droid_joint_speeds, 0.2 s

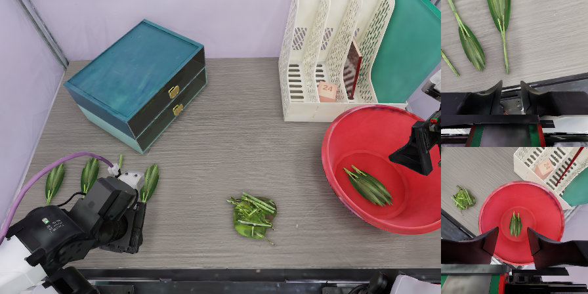R joints -31 77 73 -66 -44 -63, 281 -360 218, 56 48 -68, 64 -77 -1, 71. L joints -37 49 30 -50 -8 -25, 131 220 67, 36 -10 -93, -18 -98 4, 41. Camera -7 4 707, 50 2 -86, 1 -100 -2

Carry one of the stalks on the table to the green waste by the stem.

[0.00, -0.01, 0.01, 0.00, -0.03, -0.01, 0.16, 0.01, -0.01, 0.00, 0.00, 0.00, -0.01, 0.54]
